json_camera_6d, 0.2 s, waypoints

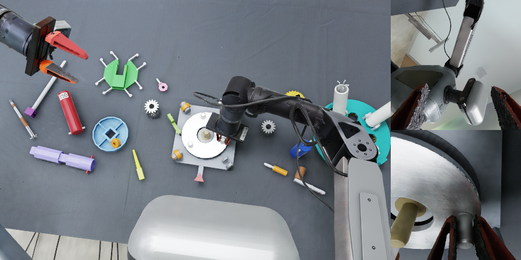R 78 31 1008, -8 49 87, 92 38 -13, 14. L -220 -114 653, 87 49 12, 45 -66 -60, 56. Camera 1027, 0 -26 -96
{"right": {"position": [0.078, 0.031, 1.008], "rotation": [0.395, -0.786, 0.476, 0.916, 0.380, -0.131], "gripper": 0.014}, "left": {"position": [-0.220, -0.114, 0.653], "rotation": [0.216, -0.574, 0.790, 0.451, -0.659, -0.602], "gripper": 0.056}}

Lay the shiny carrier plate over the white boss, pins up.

{"right": {"position": [0.078, 0.032, 1.012], "rotation": [0.396, -0.789, 0.470, 0.915, 0.380, -0.133], "gripper": 0.000}, "left": {"position": [-0.220, -0.114, 0.653], "rotation": [0.217, -0.575, 0.789, 0.450, -0.658, -0.604], "gripper": 0.057}}
